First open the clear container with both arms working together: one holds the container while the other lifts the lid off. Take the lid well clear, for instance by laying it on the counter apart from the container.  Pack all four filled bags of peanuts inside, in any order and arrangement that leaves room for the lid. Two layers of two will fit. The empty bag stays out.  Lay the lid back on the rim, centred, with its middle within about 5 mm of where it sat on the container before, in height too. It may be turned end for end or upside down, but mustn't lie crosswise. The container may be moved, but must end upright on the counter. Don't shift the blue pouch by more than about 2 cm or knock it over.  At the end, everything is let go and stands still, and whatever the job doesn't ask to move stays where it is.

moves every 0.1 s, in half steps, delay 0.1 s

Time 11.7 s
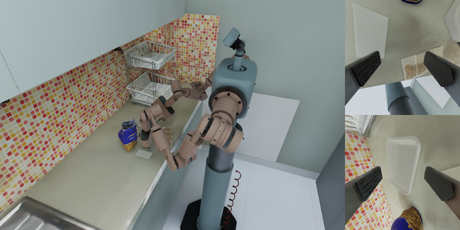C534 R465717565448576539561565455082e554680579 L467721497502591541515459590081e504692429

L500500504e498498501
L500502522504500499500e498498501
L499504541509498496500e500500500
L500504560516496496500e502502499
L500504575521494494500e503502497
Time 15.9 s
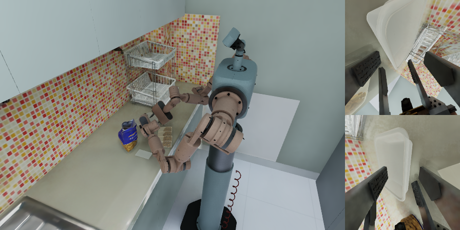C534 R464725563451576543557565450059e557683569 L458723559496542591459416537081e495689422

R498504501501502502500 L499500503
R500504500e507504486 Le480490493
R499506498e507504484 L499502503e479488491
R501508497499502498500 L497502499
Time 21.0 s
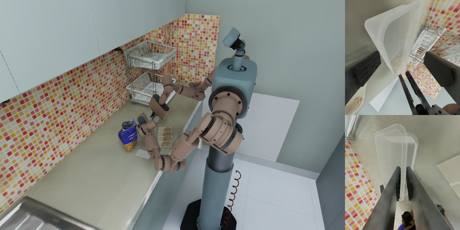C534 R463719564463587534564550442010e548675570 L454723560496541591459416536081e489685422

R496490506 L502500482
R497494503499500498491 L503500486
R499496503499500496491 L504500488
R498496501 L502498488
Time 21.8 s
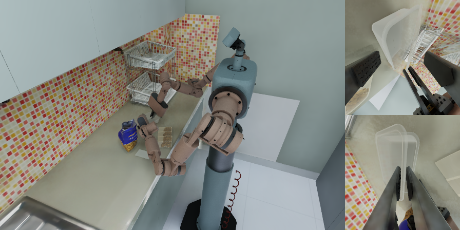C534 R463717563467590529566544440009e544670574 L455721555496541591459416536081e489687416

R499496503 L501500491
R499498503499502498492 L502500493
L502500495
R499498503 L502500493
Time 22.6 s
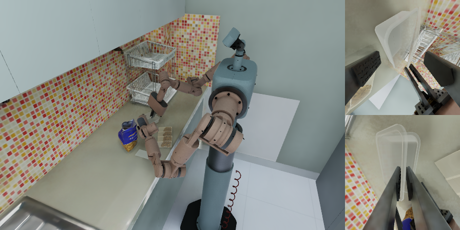C534 R463716564468591528567542439009e543669576 L456720553496541591459416536081e489688414

R498498501499500498492 L502502495
L502500495
L502500493
R500498500 L500500496
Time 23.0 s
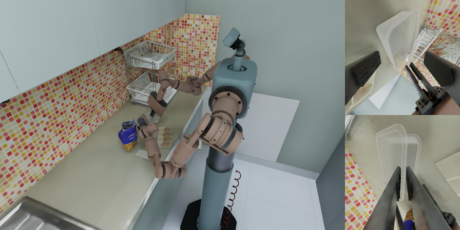C534 R463716564469591528567542439009e543668576 L456720552496541591459416536081e489688413

R500498500499500498492 L500502496
L502500495
L502500495
hold
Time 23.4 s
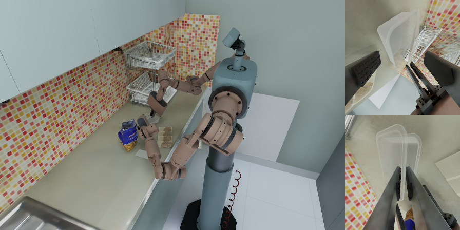C534 R462716564469591528567542439009e542667577 L456719551496541591459416536081e489688412

hold
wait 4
R500500500497500499507 L497492497508506503495
L493482494517512506495
L487482490519510505494
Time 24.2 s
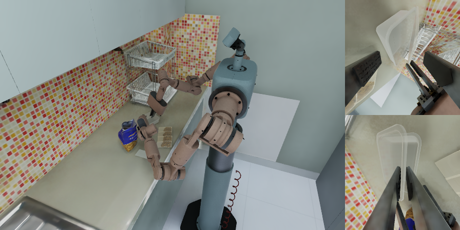C534 R462716564469591527567541438009e542667577 L456719551498539592462415536079e489688411

L487486499516508502494
L490490508515508500494
L492488512514506499494
L497492514507502497494
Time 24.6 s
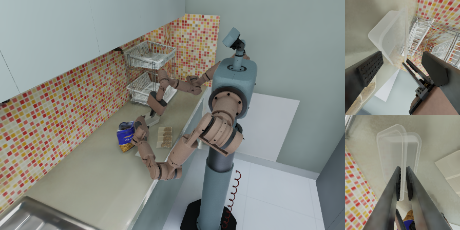C534 R462716564469591527567541438009e542667577 L453716550504527596470408527071e485685410

L499498513501500497494
L501500513500500500494
L499500513502500499494
L498500512502500499494
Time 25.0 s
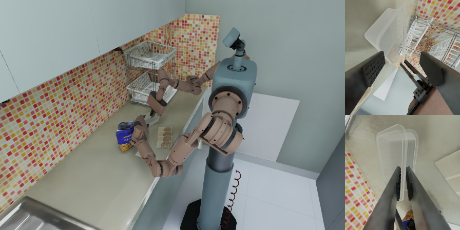C534 R462716564469591527567541438009e542667577 L453716552505525597469408525064e486685413

L499500509500500500494
L500500506500500500494
L500500506500500500494
L498500507500500500494
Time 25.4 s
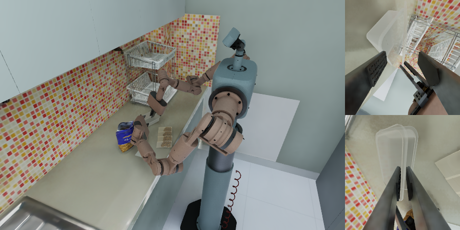C534 R462716564470591527567541438009e542667577 L453717554505525597469408525057e487685415

L498500507500500500494
Re497494508 L500500506500500500494
Re497494508 L500498506501500502494
L498498507501500502494
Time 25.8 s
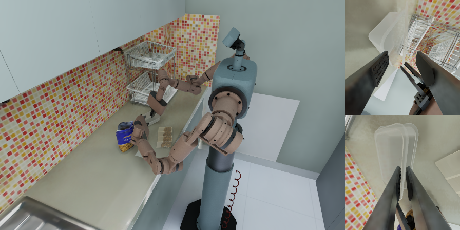C534 R462716564470591527567540438009e542667578 L453717555505525597469408525049e487685417

L498500507500500500494
L500500504500500500494
L500498504
L500500506
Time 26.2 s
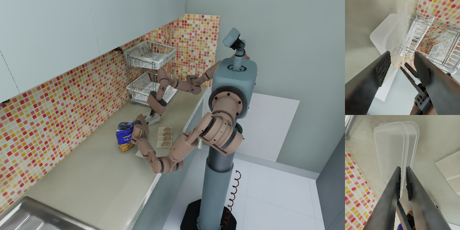C534 R462716565470591527567540438009e542667578 L453717556505525597469408525042e487684418

L498500507
L498500505
L500498504
L500498504
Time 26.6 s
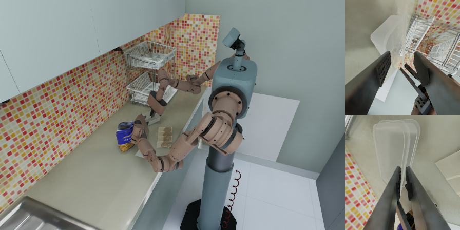C534 R462716565470591527567540438009e542666578 L453718557505525597469408525042e487684419

hold
hold
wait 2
L501500502501498502495
L500502504501494502495
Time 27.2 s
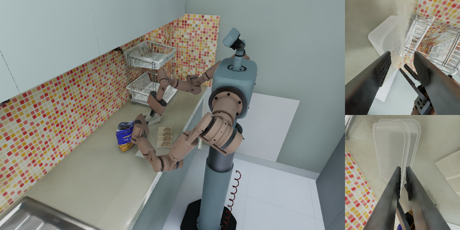C534 R462716564470591527567540438009e542666578 L453717557505525597469408525040e487684419

L500502504501492504494
L500502504500492504494
L501504504500492504495
L501502504500496504500
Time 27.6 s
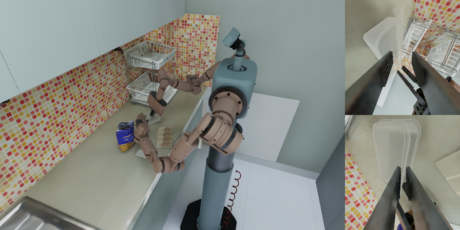C534 R462716564470591527567540438009e542666578 L453717559499524597469407522033e488685419

L501504504501496502500
L497502503501492504500
L500502504500492504500
L501502504500494506500
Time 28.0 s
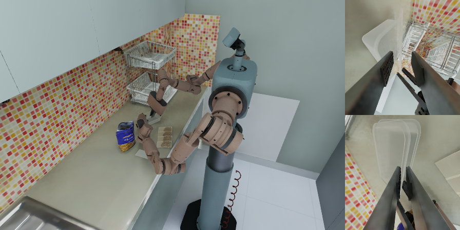C534 R462716564470591527567540438009e542666578 L452717560494524597470407521032e489687418

L501502504500494506500
L501502504501494502500
hold
hold
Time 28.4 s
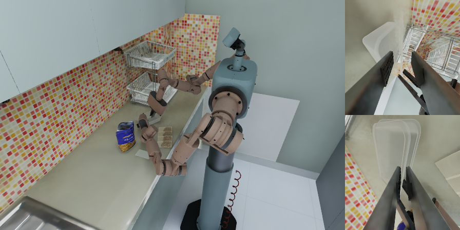C534 R462716564470591527567540438009e542666578 L452718560490524597472406520032e490688417

hold
hold
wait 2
L500502500501500502468
L500502500501500502468
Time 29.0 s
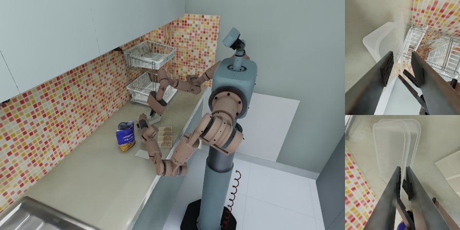C534 R462716564470591527567540438009e542666578 L452718560489523597473406520020e491688417

L500500500500500500492
hold
hold
hold
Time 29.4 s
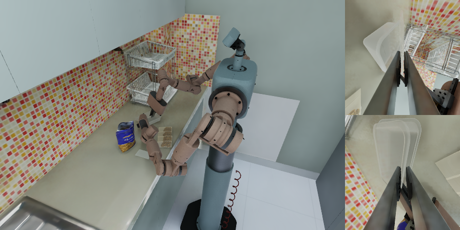C534 R462716565470591527567541438009e542666578 L452718560489523597473406520004e491688417

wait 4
R500500500500500500540
R500500500500500500540
R500500500500500500532
R500500500500500500515
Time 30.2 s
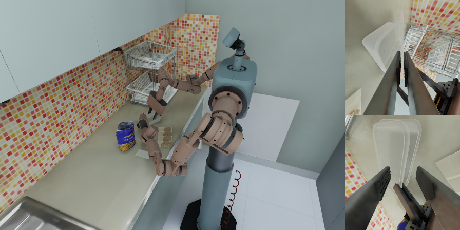C534 R462716565470591527567540438053e542666578 L452718560489523597473406520004e491688417

R500500500500500500505
hold
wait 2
R502490499 L500498500
R503482497 L500496500
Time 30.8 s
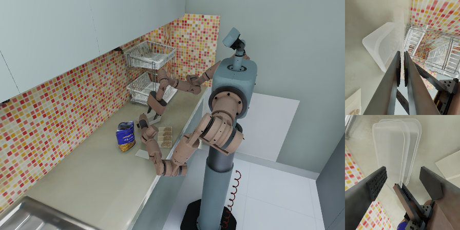C534 R463716565470592527567540438062e541666578 L452718560489523597473406520004e491688417

R501486497
R501484497 L500494500
R503480497 L500488500
R503476497 L500484500
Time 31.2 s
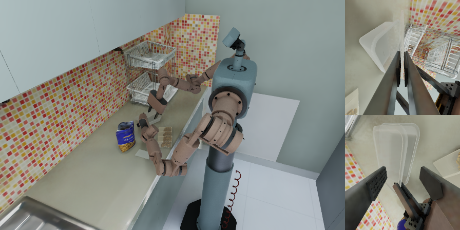C534 R463713564470592527568540438062e541665578 L452717561489523597473406519004e491688417

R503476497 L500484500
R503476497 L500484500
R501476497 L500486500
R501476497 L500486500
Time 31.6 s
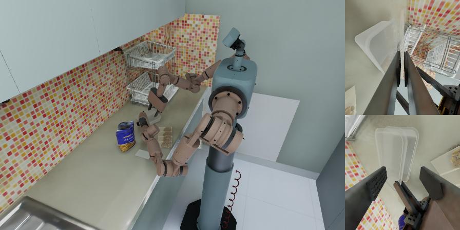C534 R464708564470592527568540438062e540663578 L452714560489523597473406520002e492689417

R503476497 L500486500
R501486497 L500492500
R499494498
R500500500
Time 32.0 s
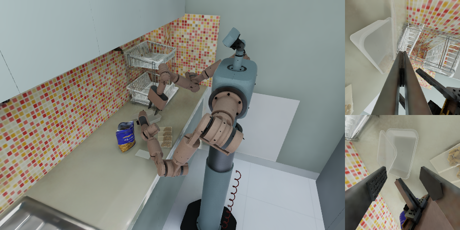C534 R464704563470591527568540438062e539662577 L452712560489523597473406520000e492689417

hold
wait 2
R498508507506500509470
R498518516512498519470
R501522519514498518487
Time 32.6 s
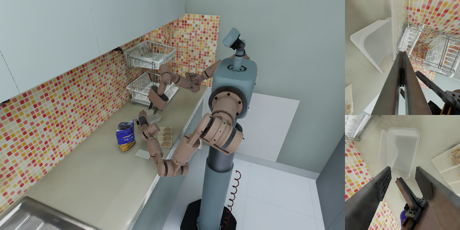C534 R464705563466589529566545440041e540664578 L452712560489523597473406520000e492689417

R502522521514498518500
R499522520514498520500
R501522519514498518500e541550505
R502520516511498517500e545552499
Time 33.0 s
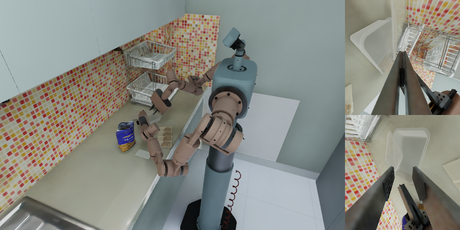C534 R463708568453580537559560446033e546672582 L452712560489523597473406520000e492689417

R503522514509498518500
R501520514510498515500
R501516514509498512500
R500512511509498512500e539536489
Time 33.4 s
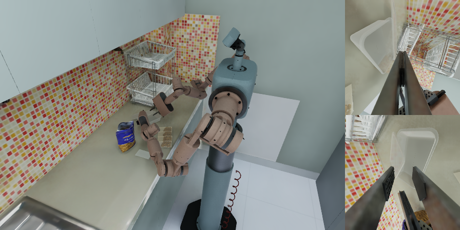C534 R463712571443571542552570451033e554680583 L452712560489523597473406520000e492689417

R500512511509500512500e542538481
R506516509506500509500
R503512507506498509500
R501510508506500509500e532524489
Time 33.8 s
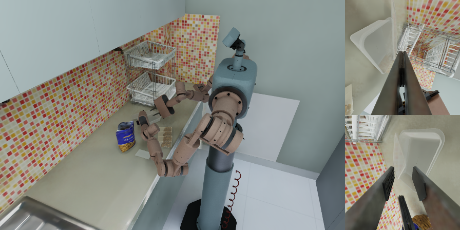C534 R463714573437564545546577456033e560686582 L452712560489523597473406520000e492689417

R501510508505500507500e533526480
R504512505502500506500
R501508504504500505500
R500506506504500505500
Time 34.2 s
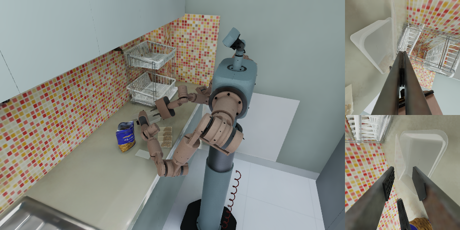C534 R463715574434559547542580458033e566690580 L452712560489523597473406520000e492689417

R500506504504500505500e526518483
R500506506504500505500e530520477
R503508503
R503506503501500504500
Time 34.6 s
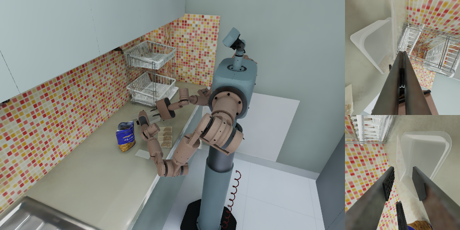C534 R463716575432555548539583461033e570693578 L452712560489523597473406520000e492689417

R501504502
R501506504503498503500e522512485
R500504504504498505500e527514481
R503508503
